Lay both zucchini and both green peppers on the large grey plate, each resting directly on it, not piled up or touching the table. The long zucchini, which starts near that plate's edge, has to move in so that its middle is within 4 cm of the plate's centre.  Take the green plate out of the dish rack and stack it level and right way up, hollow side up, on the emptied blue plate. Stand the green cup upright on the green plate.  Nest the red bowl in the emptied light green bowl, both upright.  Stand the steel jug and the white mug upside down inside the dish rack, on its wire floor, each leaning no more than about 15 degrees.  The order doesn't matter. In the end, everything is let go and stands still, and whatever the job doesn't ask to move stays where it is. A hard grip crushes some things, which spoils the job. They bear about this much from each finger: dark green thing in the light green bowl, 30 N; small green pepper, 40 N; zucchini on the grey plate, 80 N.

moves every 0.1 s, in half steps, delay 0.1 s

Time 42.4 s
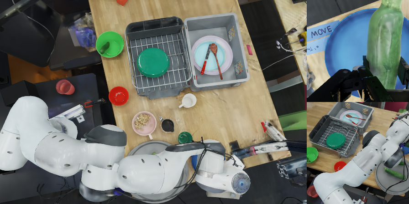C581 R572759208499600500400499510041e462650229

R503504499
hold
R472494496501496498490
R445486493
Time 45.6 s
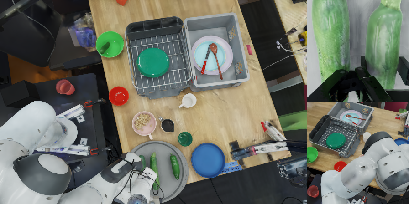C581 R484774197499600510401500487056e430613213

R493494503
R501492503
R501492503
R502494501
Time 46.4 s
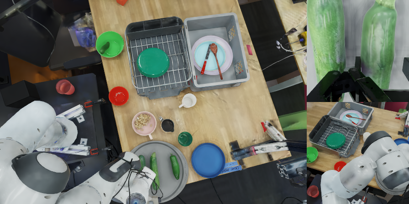C581 R483774197499600509401500486060e429611214

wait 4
R497472505
R497442508
R493396533500504504492
R486360562500506504492
R475352600498510506494
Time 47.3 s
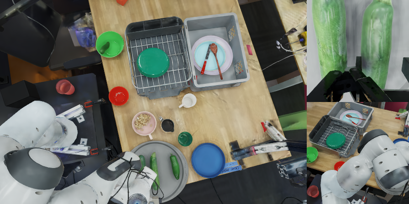C581 R484765200497600509401498487052e424606220

R463356626495512508500
R451386649494516510500
R447412663492518512500
R446440672492518512500
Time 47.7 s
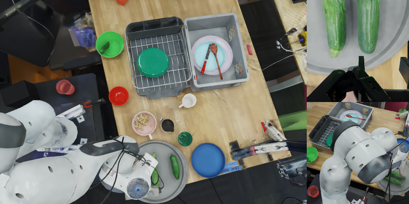C581 R480747220491599507401492494052e413594237

R447458673491518514500
R449472674491518514500
R453482671492520512500
R457488672494520513500
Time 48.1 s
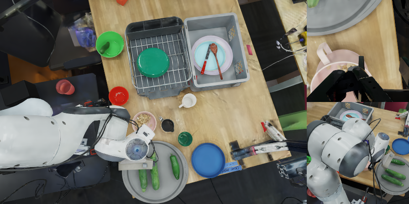C581 R472742248483599503401483502052e404590251

R459492673494520513500
R461494674494520513500
R464494676496520514500
R468494681498520515500
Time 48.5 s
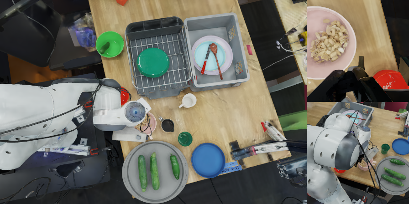C581 R464742273476597500404477512052e402590258

R474494687499522516500
R474498694501522517500
R474500701503522518500
R473502703503522521500
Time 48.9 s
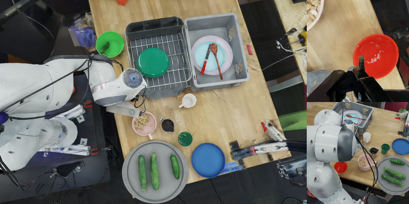C581 R458740299471596497407473523052e405591261

R473504703503522521500
R474506701500520522500
R474508701500520522500
R474512701499518523500
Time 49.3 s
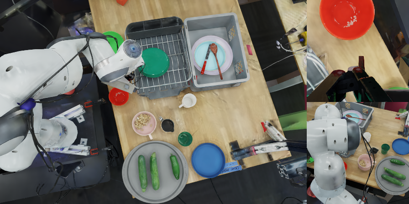C581 R451740326464593499412467533052e416596264

R476516703499518523500
R478524699499520523500
R479532697497520524500
R476552669498518522500
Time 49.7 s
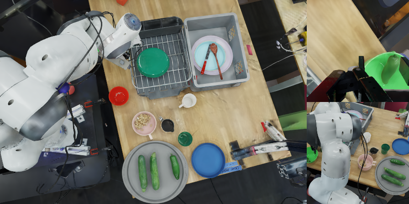C581 R444741354457590501418460541052e429605272

R474570645498514518500
R478578598499510513500
R483578565501506510500
R498556541502504504500
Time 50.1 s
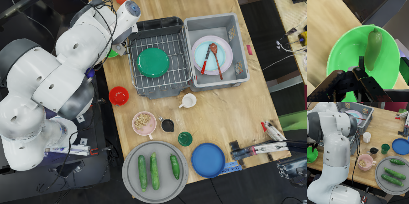C581 R438748368451587501423456546052e437614281

R510536533503504502500
R518518528506504499500
R522510526506504499500
R520508525506504499500
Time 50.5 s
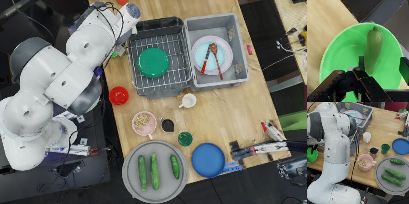C581 R436753370449586501424454546052e440619283

R518508523504502498500
R516508520
R509508515
R504506509
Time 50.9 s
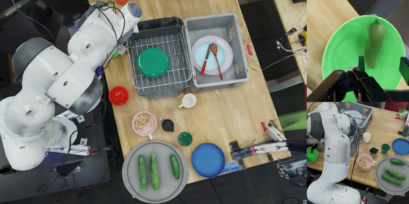C581 R438753372449586502424454546052e441620284

R501504503
hold
hold
hold
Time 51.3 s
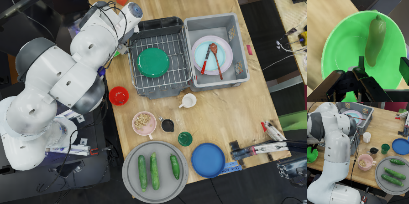C581 R438754373449586503424454546052e442621285

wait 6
R489518498500496500500
R477540499500492500500
R469554500500488500500
R464564501502488501500
R475550503503492502500
R485532502503494502500
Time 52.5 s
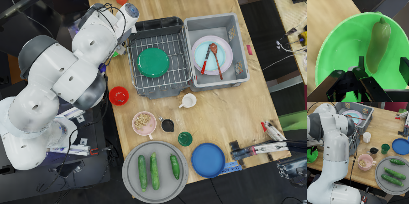C581 R434761373450587499421455543052e442623287

R494516501
R502508501
R492524502
R480542502
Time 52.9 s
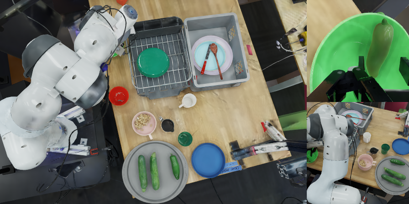C581 R433763373450587499421455542052e443626289

R471552501
R467556500
R471546501
R478536498
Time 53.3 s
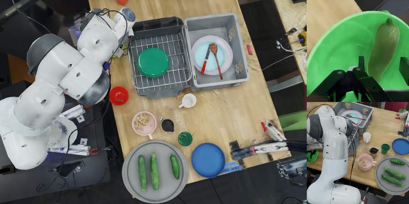C581 R430768373450587499421455542052e443628291

R483524496
R485524493
R485524490
R485522490
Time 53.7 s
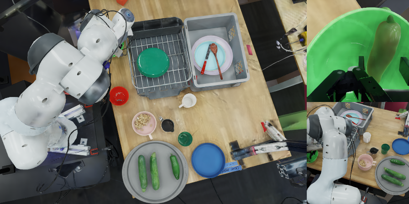C581 R430769374451587500421455541052e443629292

R485522490500500504474
R485522490500500504474
R485522490500500504477
R485522490500500504487
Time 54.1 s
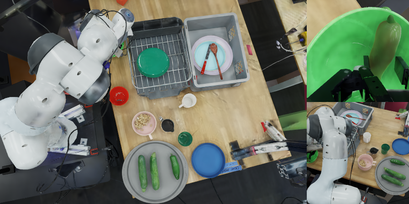C581 R430769374451587500420456541029e443629292

R485522490
R485522490
R485522490
R485522490
R485522490
R485522490
R485522490
R485522490
R492496490
R499470490
R508432491
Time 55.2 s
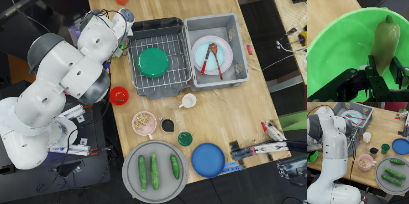C581 R430769374451587500420456541026e443628291

R518394490
R520380491
R518382490
R505414489500500507500
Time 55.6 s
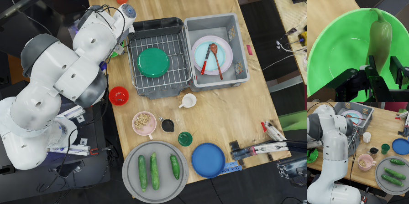C581 R434761374452588500420456541026e442624289

R493444489500498507500
R486466489499498509500
R482476487501500510500
R484476488501500510500
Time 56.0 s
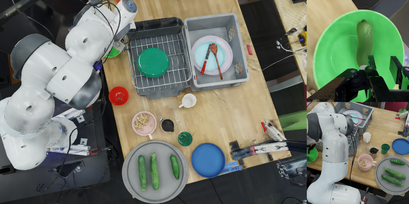C581 R435755374453588499420457541026e439620287

R485476490502500508500
R489478491501500506500
R494482491
R497488493
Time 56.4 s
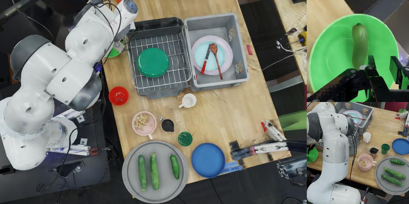C581 R434753373450586500421454541026e439619286

R498494496
hold
hold
hold
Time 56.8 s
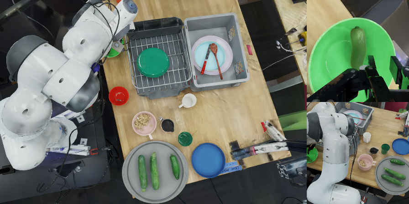C581 R433751372450586500421454541026e439618285

R501504503
R502502504
R502502504
R502502504
R502502504
R502502504
R502502504
R506508502506494494526
R510514499511488486526
R516524494519482477524
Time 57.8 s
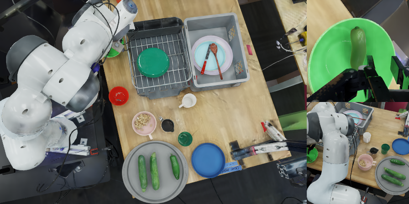C581 R434752373450587501420454539038e438618285

R520530487523476467514
R517526480521478466505
R518520476517480470500
R516510479511486479500
